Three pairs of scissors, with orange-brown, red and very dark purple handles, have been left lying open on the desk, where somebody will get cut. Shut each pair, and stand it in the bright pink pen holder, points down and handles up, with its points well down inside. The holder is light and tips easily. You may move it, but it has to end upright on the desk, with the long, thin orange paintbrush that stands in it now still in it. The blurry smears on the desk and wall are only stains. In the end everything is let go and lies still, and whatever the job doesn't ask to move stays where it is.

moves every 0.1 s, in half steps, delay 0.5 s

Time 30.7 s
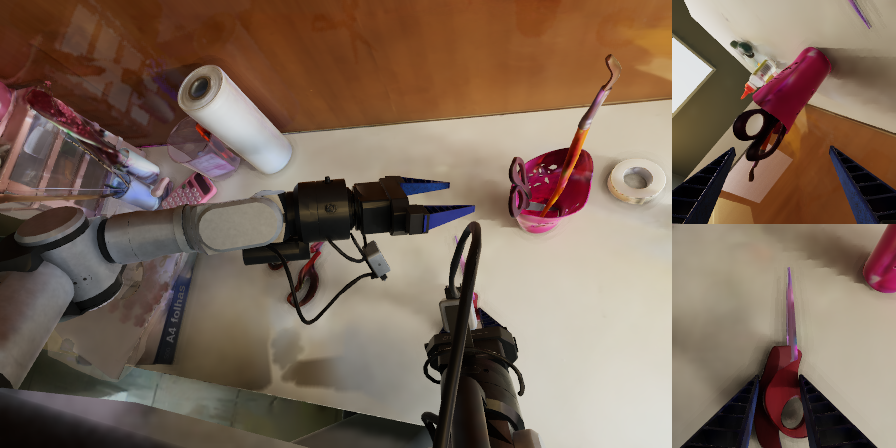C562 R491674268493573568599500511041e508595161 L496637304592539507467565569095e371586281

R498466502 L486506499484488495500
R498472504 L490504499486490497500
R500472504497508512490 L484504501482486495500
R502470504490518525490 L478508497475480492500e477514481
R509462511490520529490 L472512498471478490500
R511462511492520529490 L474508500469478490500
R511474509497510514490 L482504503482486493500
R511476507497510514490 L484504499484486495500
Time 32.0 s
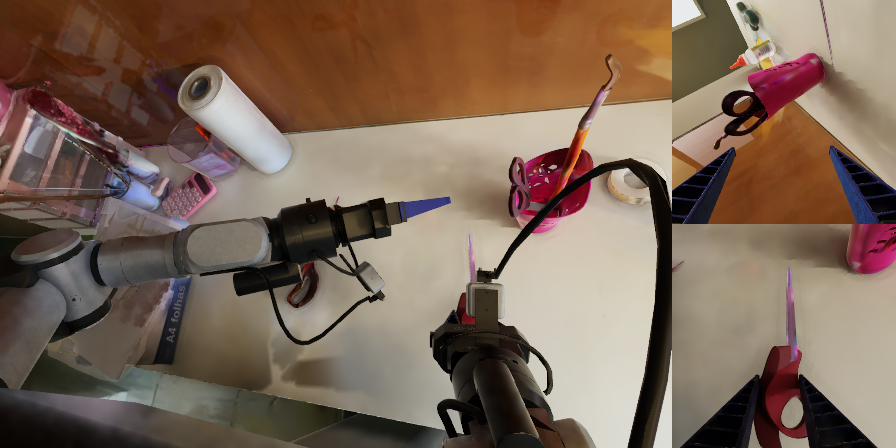C562 R492663266482579559595528490041e516595163 L487640305592534521461588527095e363590274

R516478507497512514490 L480508499482486495500e487504487
R512476503493514522490 L476506502478482493500e485502489
R516480507495512516490 L480508497482486495500
R518482505495512514490 L480508495482486495500
R516478503493514520490 L474508498480482493500
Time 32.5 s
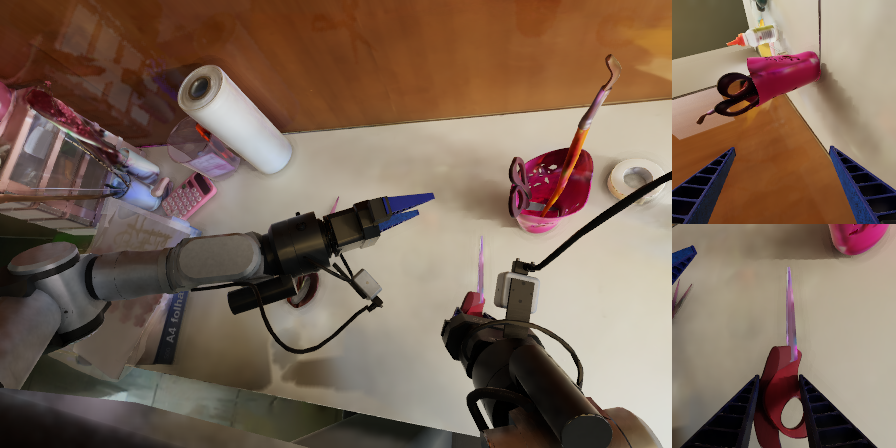C562 R495658266476579556587543477041e521594165 L482642304590533528464593507095e359592270

R518482505493514516490 L476508500482484495500
R518484505493514516490 L478506499482484495500
R516480505493514518490 L474506500482482493500
R520482505495512516490 L476508498482484493500
R518480505495512516490 L474506500482484495500
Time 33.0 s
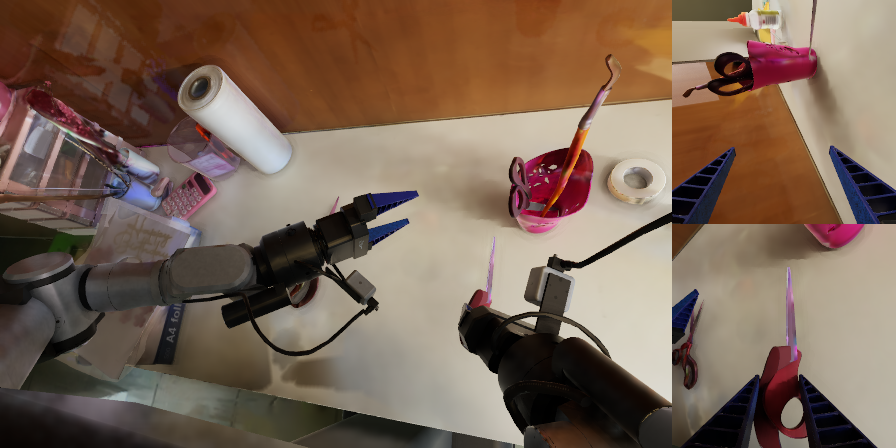C562 R497654266467578554574556464041e526592166 L476644304587534535469594485095e355593267

R520480505493514518490 L472506502480482495500
R520482503493514518490 L474506500482484495500
R520484505493514516490 L474506500482484493500
R518484503493514516490 L472506500482484493500
R518482505495514518490 L472508500482484495500
